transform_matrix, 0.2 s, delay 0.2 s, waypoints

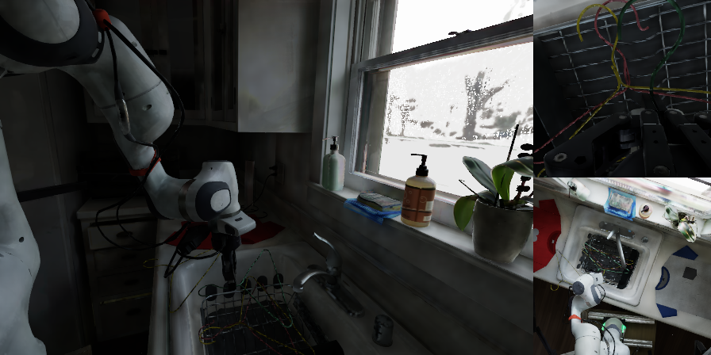R 425 139 69, 9 -9 -99, 50 86 -4, 4. Camera 130 -426 517, 56 80 -22, 82 -57 3
matrix: -0.861 0.501 0.087 0.425 0.494 0.865 -0.095 0.139 -0.123 -0.039 -0.992 0.069; gripper: 0.004

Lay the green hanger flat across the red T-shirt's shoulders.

matrix: -0.865 0.494 0.088 0.423 0.485 0.869 -0.100 0.139 -0.126 -0.044 -0.991 0.072; gripper: 0.000
